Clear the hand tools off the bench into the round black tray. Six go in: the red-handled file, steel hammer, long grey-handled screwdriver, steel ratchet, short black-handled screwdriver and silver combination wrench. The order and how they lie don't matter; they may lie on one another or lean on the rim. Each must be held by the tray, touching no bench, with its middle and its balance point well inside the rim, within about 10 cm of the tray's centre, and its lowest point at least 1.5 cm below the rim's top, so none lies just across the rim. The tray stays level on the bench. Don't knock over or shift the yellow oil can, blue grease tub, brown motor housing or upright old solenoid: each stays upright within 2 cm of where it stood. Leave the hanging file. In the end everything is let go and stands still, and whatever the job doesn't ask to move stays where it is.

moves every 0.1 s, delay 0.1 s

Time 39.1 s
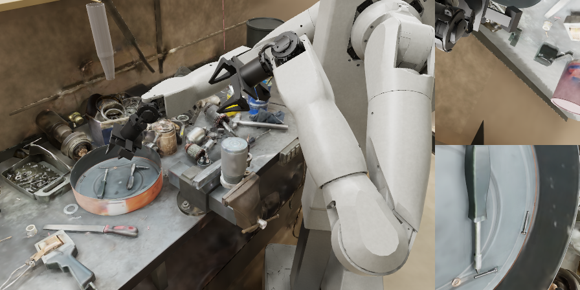C536 R416671477438579497423439484041e529627552 L497602443422561514519544412089e564627348

R527497524509487498500
R527497522509487499500
R528497521508487499500
R529498521508487499500
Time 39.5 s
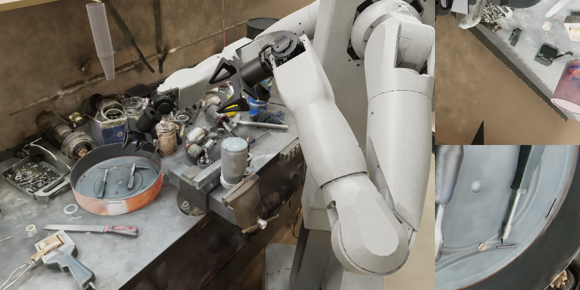C536 R428670483442581494426444462041e532625567 L497602443422561514519544412089e564627348

R529499523508488499500
R529499523508488499500e512496532
R528499522508487499500e513495531
R530501520508487499500
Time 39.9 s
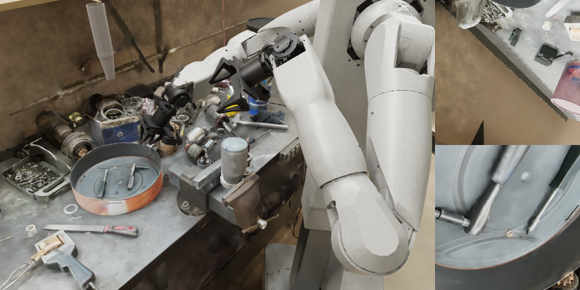C536 R440669490444583492434450444041e536622580 L497602443422561514519544412089e564627348

R531502521508487498500
R531501521508486498500
R528498522507487499500
R527496523507487500500
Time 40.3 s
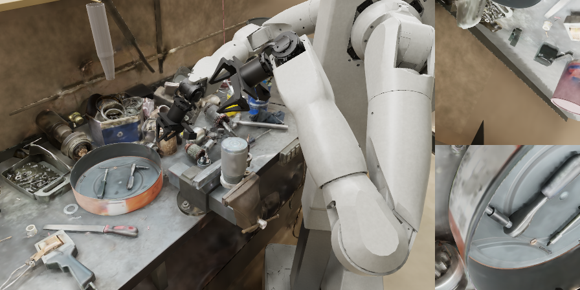C536 R453670496449586490445459427041e542619592 L497602443422561514519544412089e564627348

R529499522507486499500
R530500522507486499500
R529499522507487500500
R529499521506487500500
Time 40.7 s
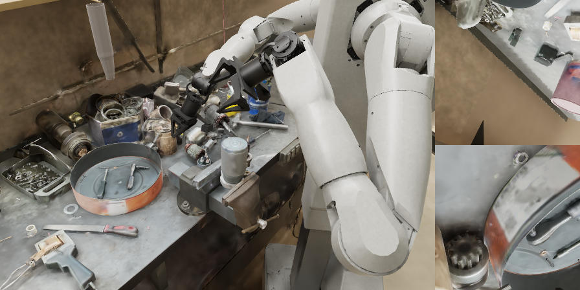C536 R466671503453587488461467414041e548614602 L497602443422561514519544412089e564627348

R529499520506486499500e520493524
R529499521506486500500e521493524
R530501521506487500500
R533504520506486499500
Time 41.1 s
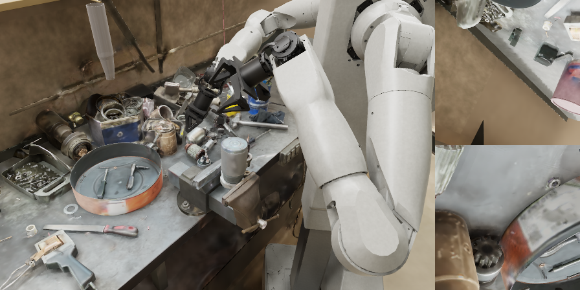C536 R478670509456589486479475405041e555610611 L497602443422561514519544412089e564627348

R532503520506486499500
R529499520505486500500
R528499520505486500500
R529501521505486500500e528494520
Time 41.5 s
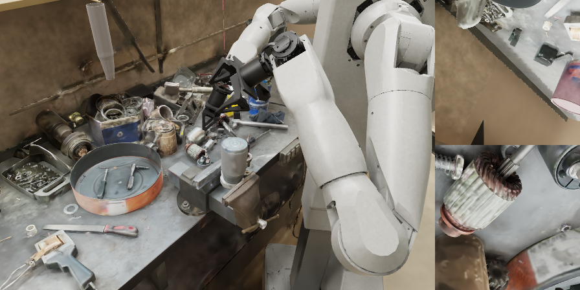C536 R492671516461591484500482402041e564606619 L497602443422561514519544412089e564627348

R530502520505486500500e530497519
R533506520504486499500
R535508520504486499500
R533506521505486500500
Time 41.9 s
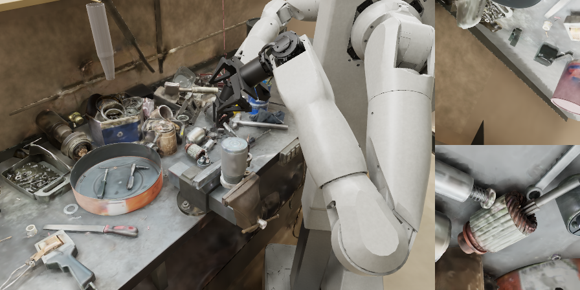C536 R504672522464591481521488403041e575603626 L497602443422561514519544412089e564627348

R532505520505486500500
R532505519504486499500e534495515
R531505520504486500500e536495514
R534510521504486499500
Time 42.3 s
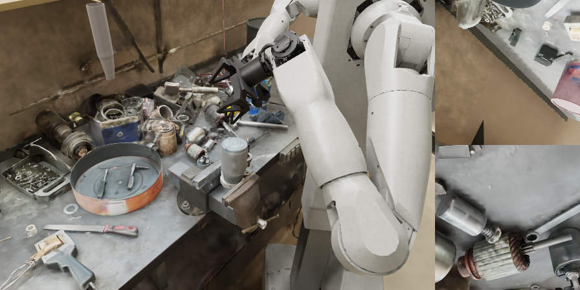C536 R515673528466592479542495409041e586599632 L497602443422561514519544412089e564627348

R538514520504487497500
R531515519505487498500
R528517518505487499500
R526524516505489497500
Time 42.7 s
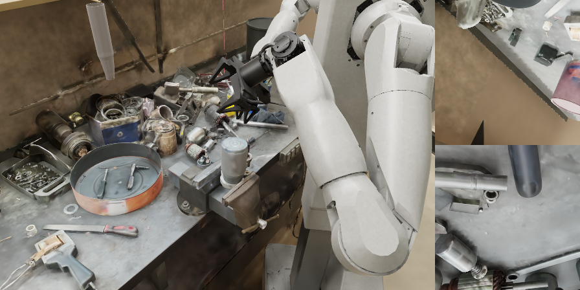C536 R528679535473594479559499419041e596597635 L497602443422561514519544412089e564627348

R523526514505492496500
R514518508503495498500e510507499
R507516504502497498500e506511498
R508520504503498497500
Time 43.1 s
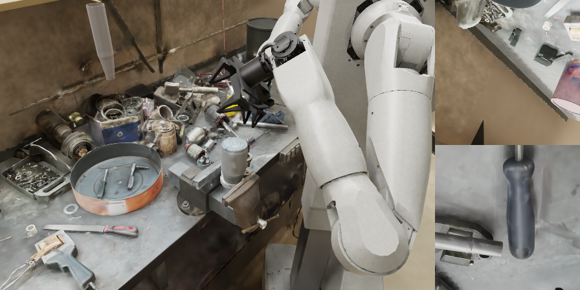C536 R533685538477595481566501425041e599597636 L497602443422561514519544412089e564627348

R511523503503498496500
R507517500502497497500
R503509500
R502508501
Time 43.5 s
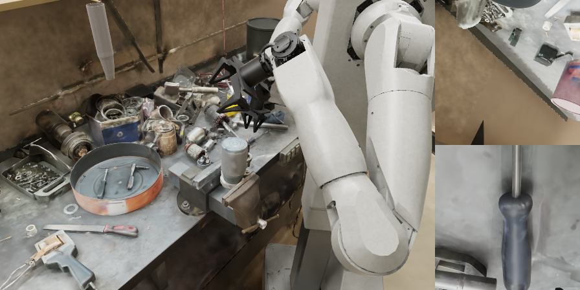C536 R536692539482597483568500426041e599600635 L497602443422561514519544412089e564627348

R502508501501500499500
R503510500502500498500
R503509499
R503509499501499498500
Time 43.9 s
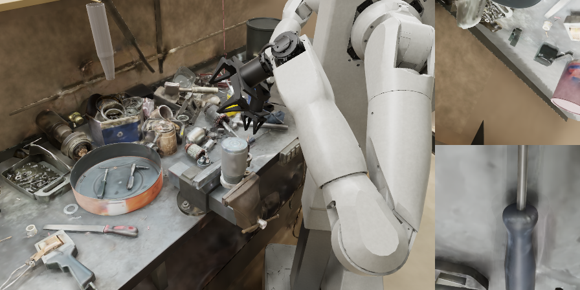C536 R536695539483597485568501426041e598601634 L497602443422561514519544412089e564627348

R503509500
R502506500e502506498
R502503499e503505499
R504502499
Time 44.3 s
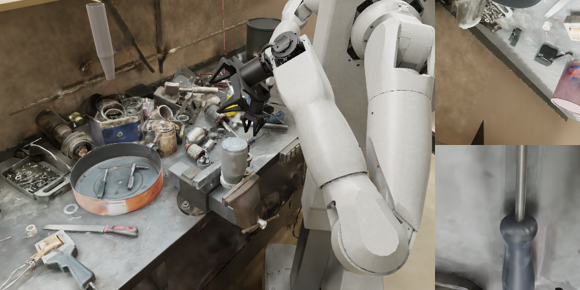C536 R536697539484598485568500427041e598603633 L497602443422561514519544412089e564627348

R503502500
R502501500
hold
hold
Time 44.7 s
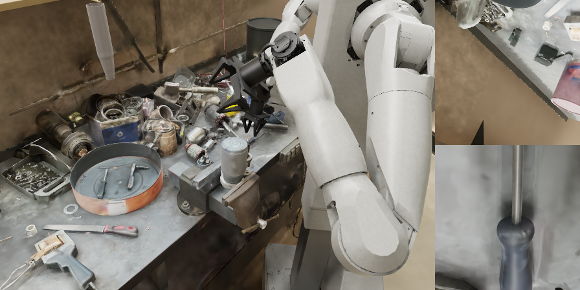C536 R536697539484598485568500427041e598604633 L497602443422561514519544412089e564627348

R502509501
R503517501
R504521501
R503519499
R500514498
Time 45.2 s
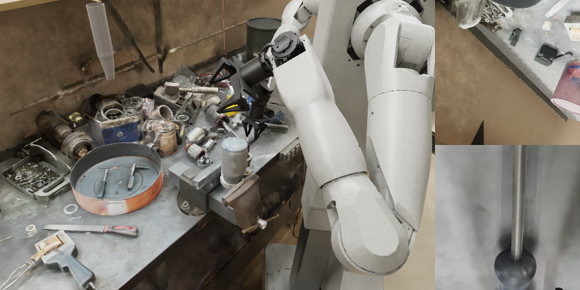C536 R538704540485598486568500427041e598605632 L497602443422561514519544412089e564627348

R500512499
R500507499500501500460
R500503499500501500460e503505498
R500500499500500500474
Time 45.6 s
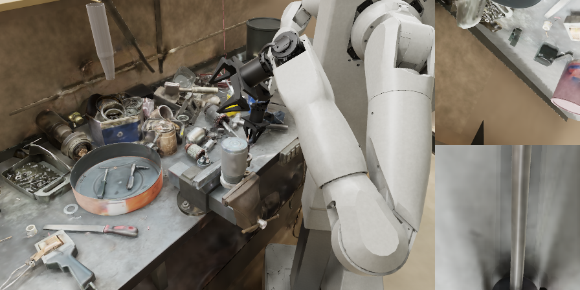C536 R537707540484598486568500427022e597607632 L497602443422561514519544412089e564627348

R501501499500500500479
R502500500500500500479
R500500500500500500479
R499494501
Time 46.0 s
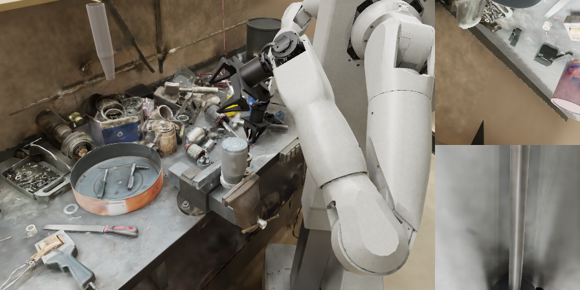C536 R538707540485598486568500427022e598607632 L497602443422561514519544412089e564627348

R499487500
R499478499
R494469500499502501490
R490465500499503502490
R490465500499504502490
